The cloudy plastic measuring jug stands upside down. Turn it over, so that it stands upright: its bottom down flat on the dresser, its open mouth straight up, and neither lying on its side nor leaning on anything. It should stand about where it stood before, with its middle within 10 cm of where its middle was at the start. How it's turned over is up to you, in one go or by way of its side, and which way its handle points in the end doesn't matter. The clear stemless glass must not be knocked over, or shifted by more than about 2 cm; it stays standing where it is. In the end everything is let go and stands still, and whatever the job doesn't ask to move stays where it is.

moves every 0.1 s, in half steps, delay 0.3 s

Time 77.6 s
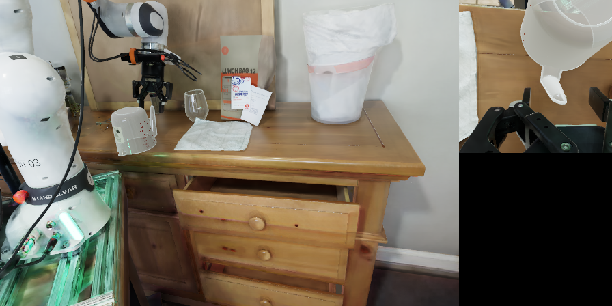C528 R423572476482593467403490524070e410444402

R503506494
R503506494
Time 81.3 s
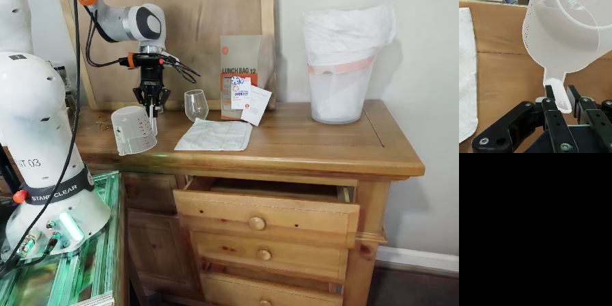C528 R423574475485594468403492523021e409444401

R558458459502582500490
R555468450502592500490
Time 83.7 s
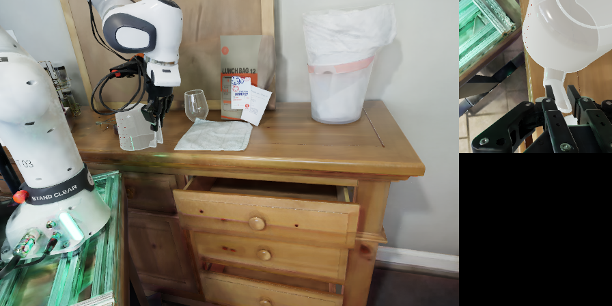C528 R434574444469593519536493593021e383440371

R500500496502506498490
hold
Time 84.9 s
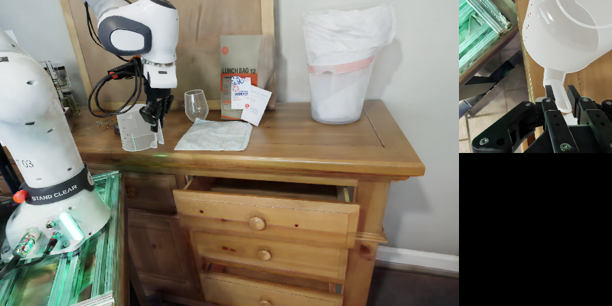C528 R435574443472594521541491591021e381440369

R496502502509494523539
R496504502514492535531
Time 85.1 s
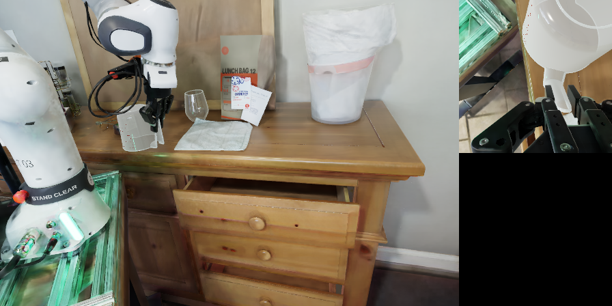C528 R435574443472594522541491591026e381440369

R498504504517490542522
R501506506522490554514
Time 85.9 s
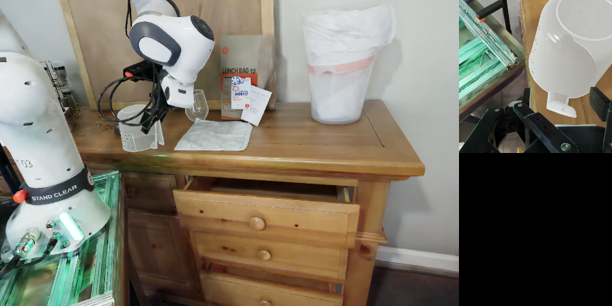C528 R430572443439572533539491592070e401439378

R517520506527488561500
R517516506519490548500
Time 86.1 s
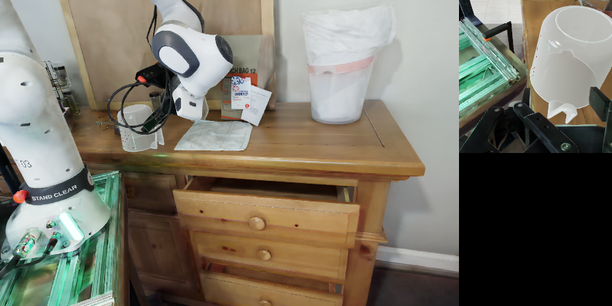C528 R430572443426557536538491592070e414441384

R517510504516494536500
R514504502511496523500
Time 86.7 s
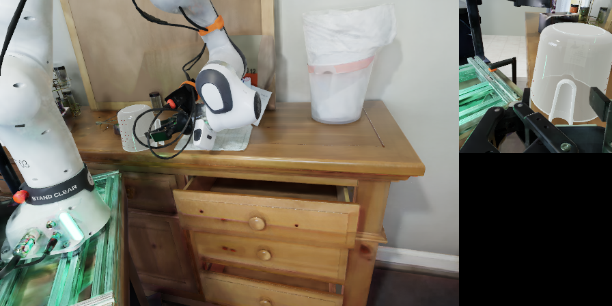C528 R430575444410525536535492593070e440454396

R508496495
R504498496
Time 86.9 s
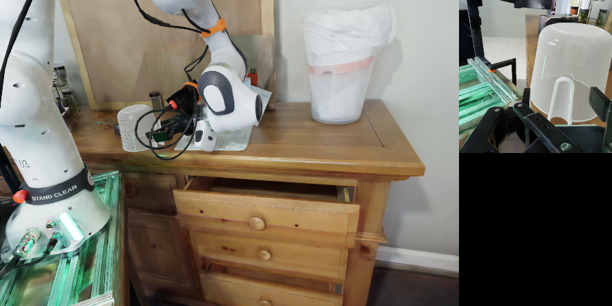C528 R431575445410523536535491593070e441455397

R500502496
R498504496
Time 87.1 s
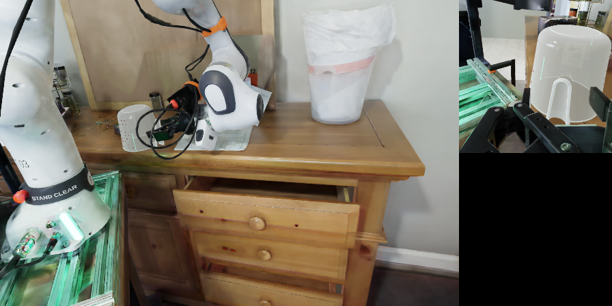C528 R431575445410523537536491593070e441455396

R498504496
R498502498
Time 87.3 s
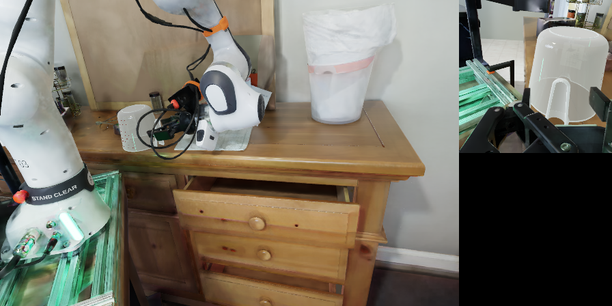C528 R432574445410522538536490593070e442455396

hold
hold
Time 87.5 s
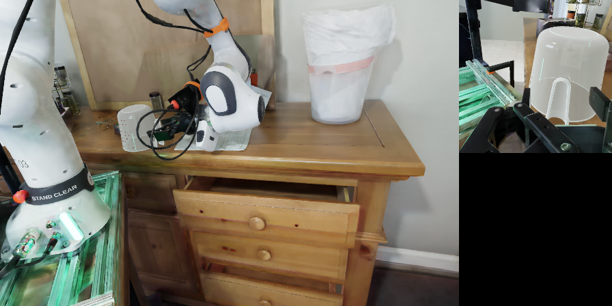C528 R432574444410521538536490593070e442455396

hold
hold
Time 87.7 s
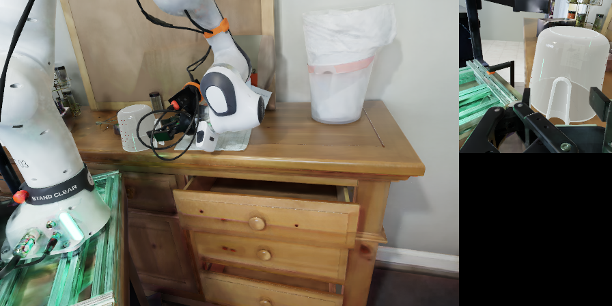C528 R432574445410521537536490593070e442455396

hold
hold
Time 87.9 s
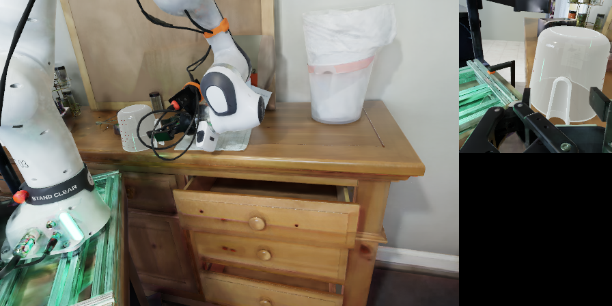C528 R432575444410521537536490593070e442455396

R500500498500500500460
R500500498500500500460
R500500500500500500460
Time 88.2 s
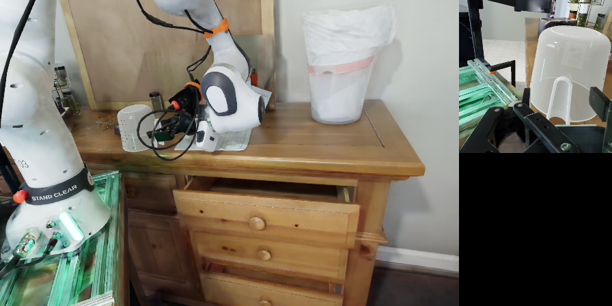C528 R432575444410522537535490593070e442455396

R500500500500500500460
R500500500500500500460
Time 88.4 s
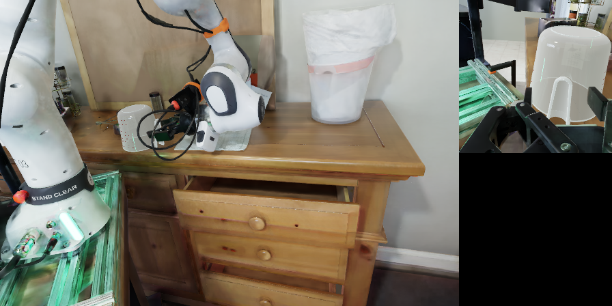C528 R432575444409522537535490593062e442455396

R500500500500500500460
R500500500500500500469
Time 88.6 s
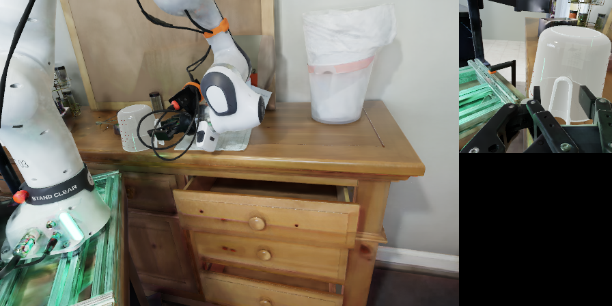C528 R432575444409522537535490593044e442455396

R500500500500500500478
R500500500500500500478
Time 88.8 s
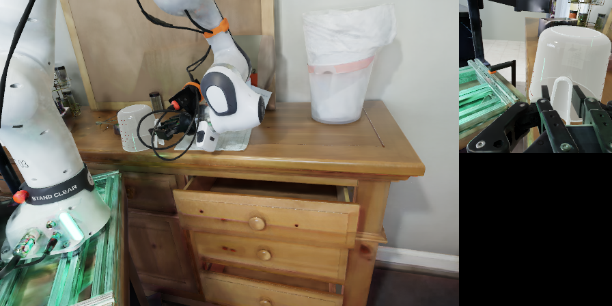C528 R432575444409522537535490593026e442455396

R500500500500500500478
hold
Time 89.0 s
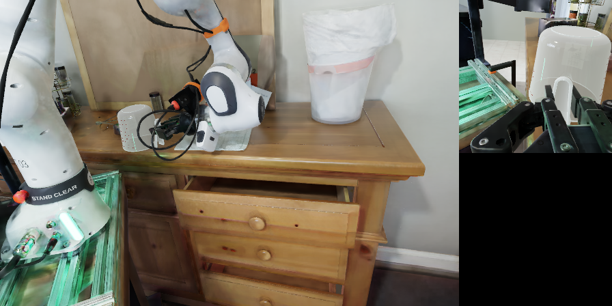C528 R432575444409522537535490593022e442455396

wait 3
R500488500
R500476500
R502452498491504511490
R501430494482506522490
R500426486466512540490
R502432478456518553490
R501442470451520564490
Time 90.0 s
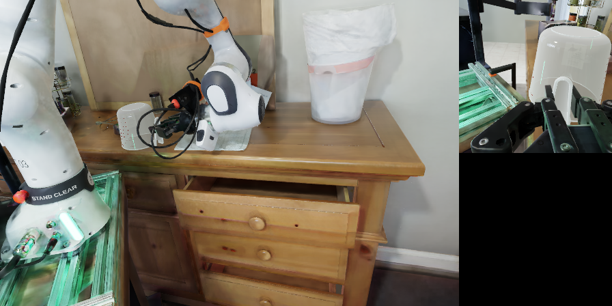C528 R431572444409519537536493593022e442455396

R502452466448522572490
R502462462448524578490
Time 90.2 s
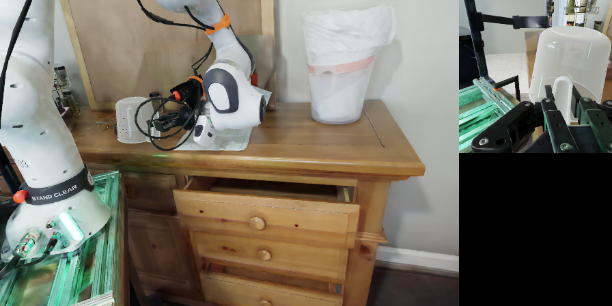C528 R431567443408513537538504592022e442455395

R500470462451524582490
R500474464451522584490
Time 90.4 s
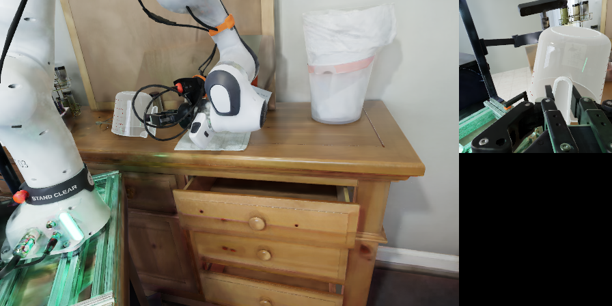C528 R431562440408505540540521589022e443455394

R500478468453522584490
R501480474455518585490
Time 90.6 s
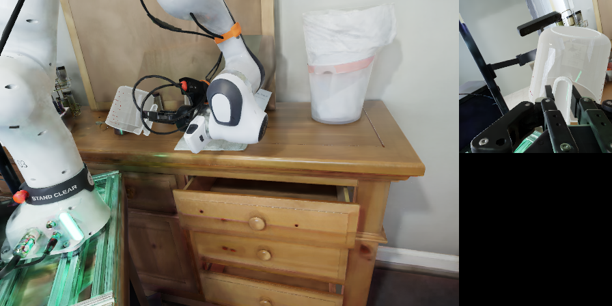C528 R431559436410494544538540584022e447458393

R503484475455518585490
R504486483455514587490
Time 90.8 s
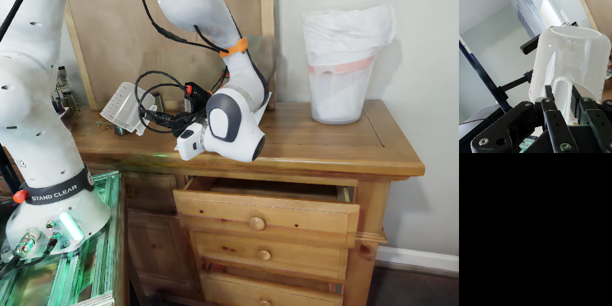C528 R431558433415482549532557576022e451461392

R507490487455512587490
R508494497457510587490
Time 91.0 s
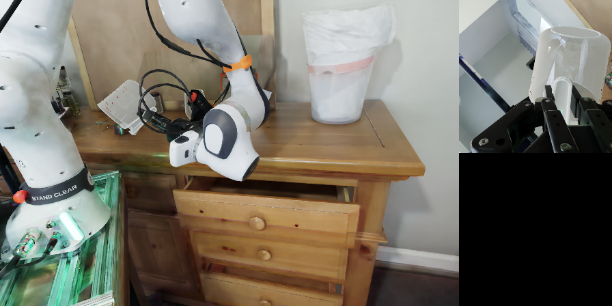C528 R431556429421471555521571567022e455465391

R509496505457508587490
R512500515457504585490
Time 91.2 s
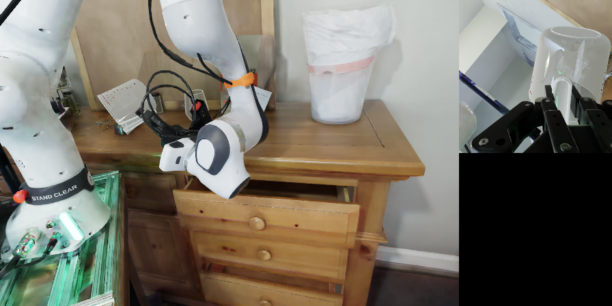C528 R431556427430462560506581558022e459469390

R512502521457502585490
R513506529457498585490
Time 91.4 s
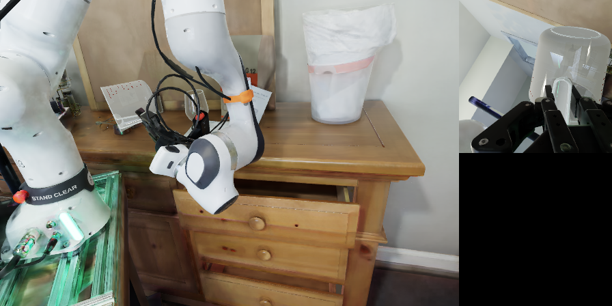C528 R431555426439456566489587549022e462473390

R514508533455496585490
R512512539455492583490
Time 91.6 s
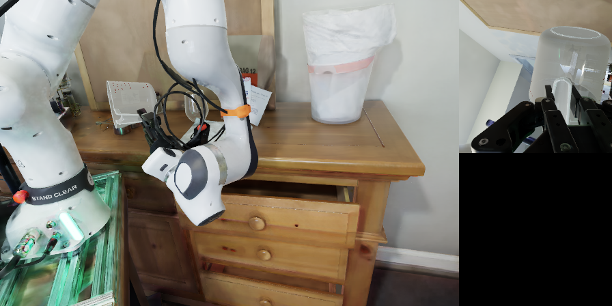C528 R432556427449451571471587539022e464476390

R513514543453488582490
R511518543452486580490
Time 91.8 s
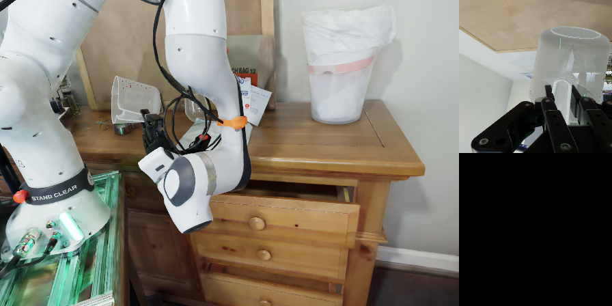C528 R433556428459449576452583529022e466478390

R511522543450484578490
R510528539450484574490
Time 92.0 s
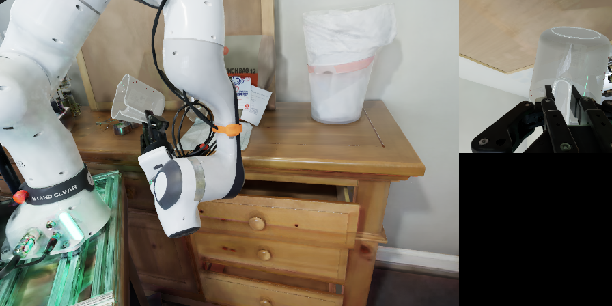C528 R435558430468451581435573519022e466479391

R510532537447484570490
R509532531450484562490
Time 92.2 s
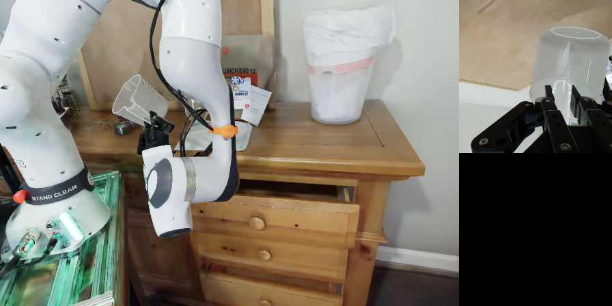C528 R436560433474454585420560508022e465479394

R509532527454486553490
R506524521462490540490
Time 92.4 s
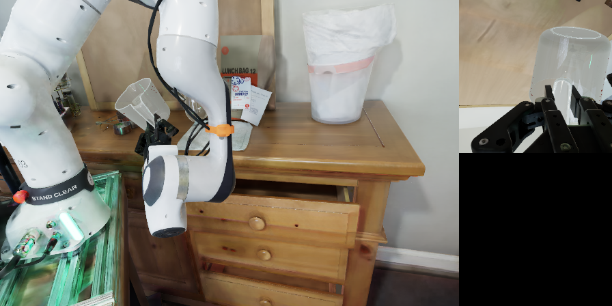C528 R437563435478460589410543497022e464478396

R502520518471494529490
R500510514482498516490e471468513
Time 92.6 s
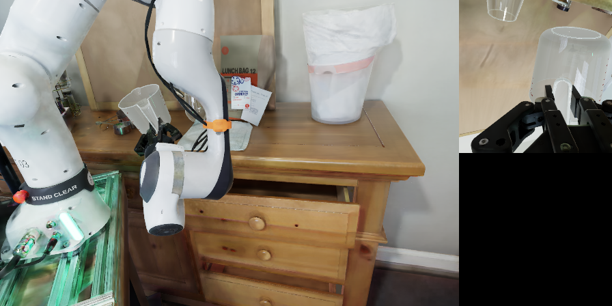C528 R438566436479467592405528488022e462476398

R497504510487500509490e477476511
R495502511490502503490
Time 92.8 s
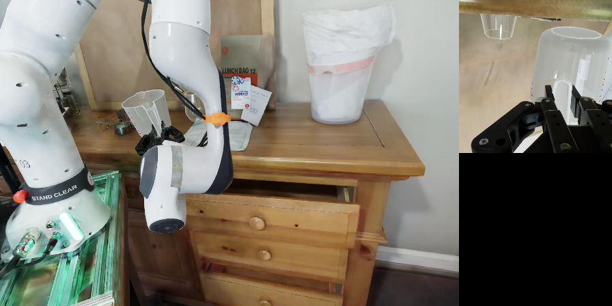C528 R439569437479473594403516483022e460474399

R495498511492502501490
R497498510494504501490
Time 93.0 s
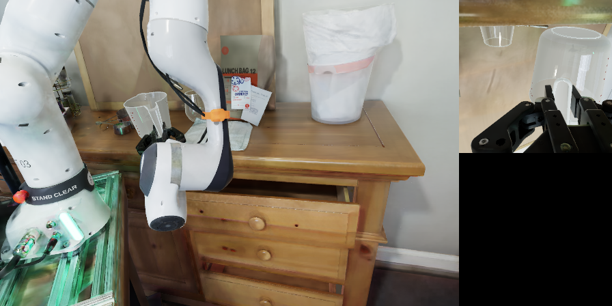C528 R439569437479475594403512481022e459473400

R497498508494504501490
R497496508
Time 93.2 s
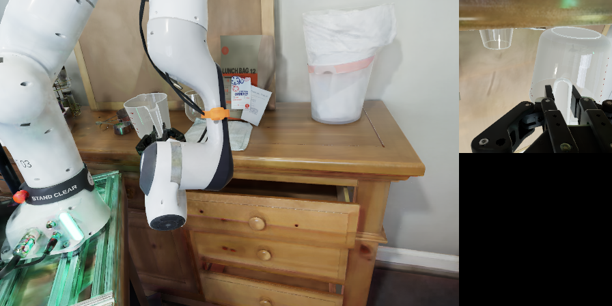C528 R439570438478476595403511480022e459473401

R498496504
R500494504
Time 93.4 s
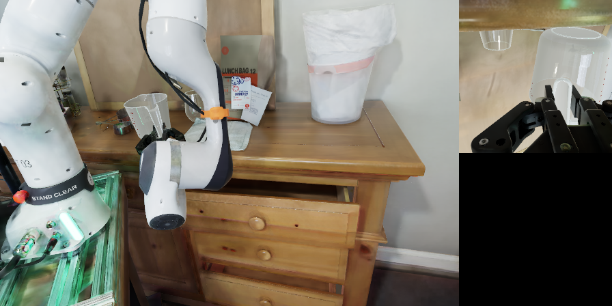C528 R439570438479477595402510481022e458473401

R502496502
hold
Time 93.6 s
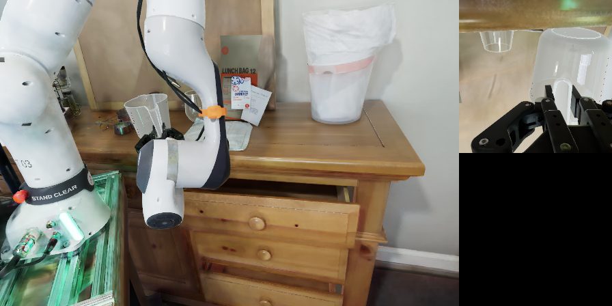C528 R439570438480478595402509481022e457472401

hold
R500504498
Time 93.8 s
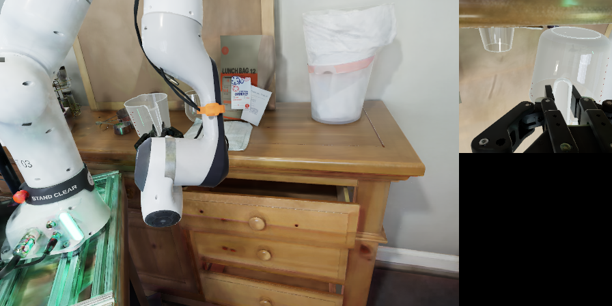C528 R439569439480479596402510482022e456470401

R500504498
R500504498
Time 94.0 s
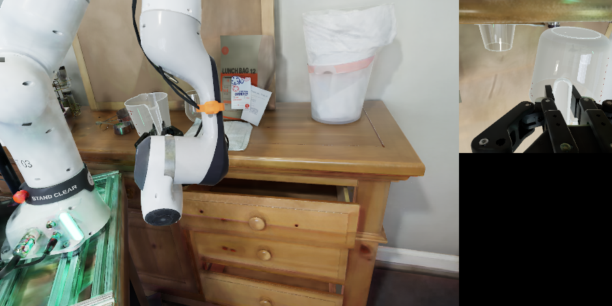C528 R439569439480479596402510482022e456469400

R500504498
R500504498
R500504498
R500510498
R500516498
R500526498
R500536500
R500540500e531556527
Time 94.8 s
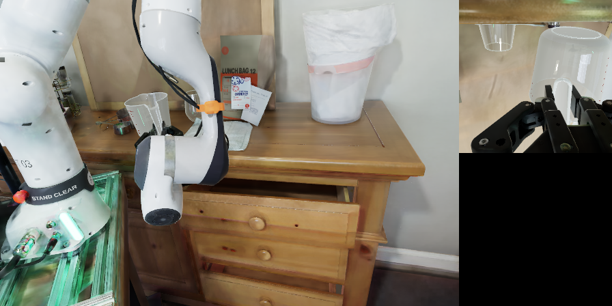C528 R439569439480479596402510482022e456470400

R500540502e531558529
R500532500
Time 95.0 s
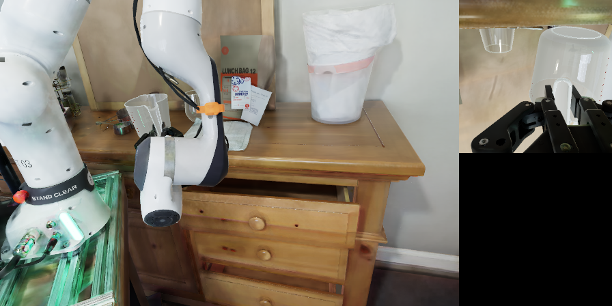C528 R439570439480479596402509482022e457470401

R500522502506500497490
R500512502508500497490
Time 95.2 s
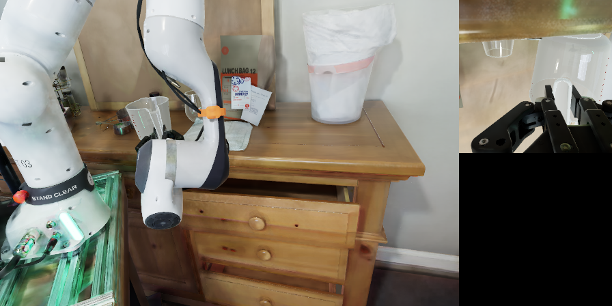C528 R439573438480480596402508482022e458473402

R500508504506500497490
R500508504
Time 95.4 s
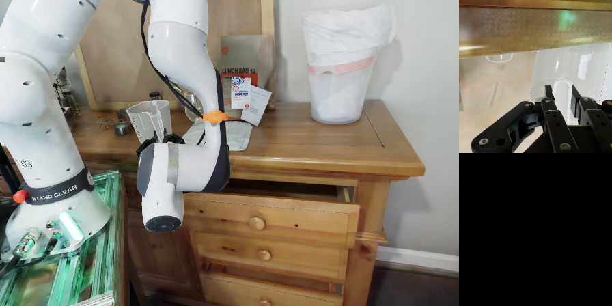C528 R439575438480481596402508482022e459475403

R500508504
R500508504
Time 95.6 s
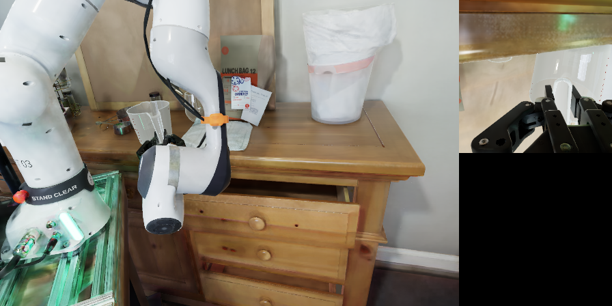C528 R439575438480480596402508482022e460476404

R498508502
R498506500
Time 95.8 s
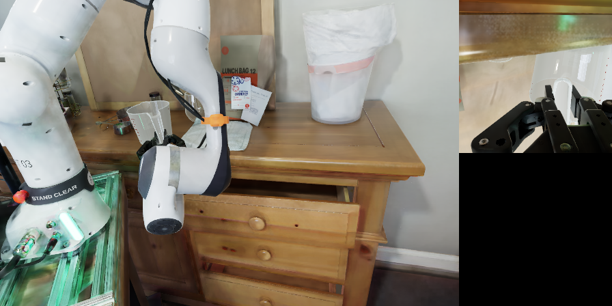C528 R439575438480480596402508482022e460477404

R500506500
R500504498
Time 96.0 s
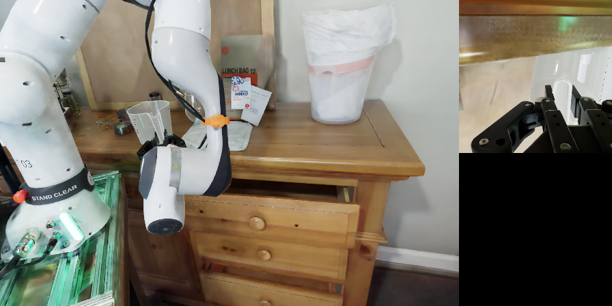C528 R439575439480479596402509482022e460477404

R500504500
hold
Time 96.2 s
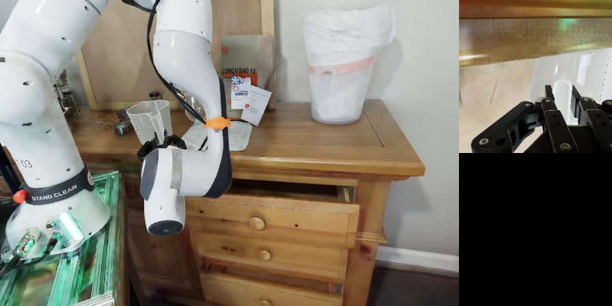C528 R439576439480478595402509482022e461478405

hold
hold
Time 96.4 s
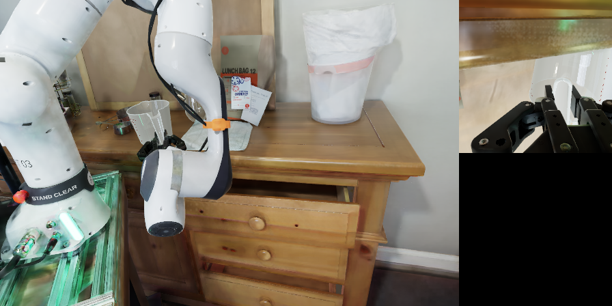C528 R439576439480478595402509482022e461479405

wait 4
R500504498498498498540
R500504498498498498540
R501502494498500500540
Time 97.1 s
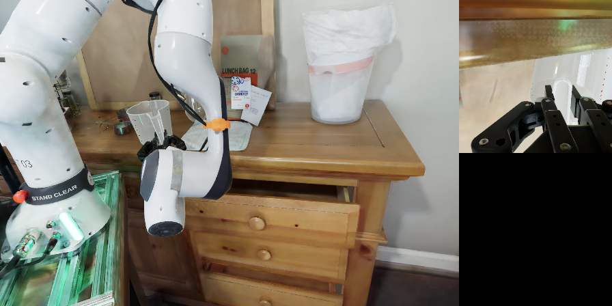C528 R439576439480478595402510482022e461479405

R501488492502500502540
R504482481504500504540
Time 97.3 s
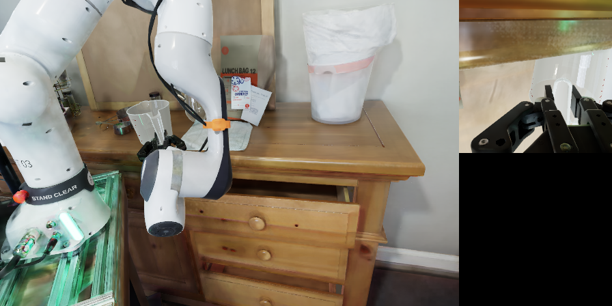C528 R439577439480479596402510482027e461479405

R505480469504500504539e504506498
R509476451504500504530e509508491
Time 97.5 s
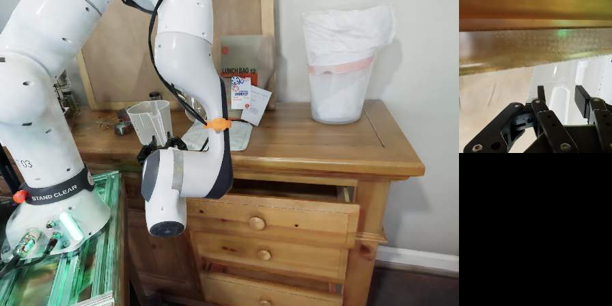C528 R439578439479480596402511481044e461479405

R509470435504500504522
R509466421506500503513
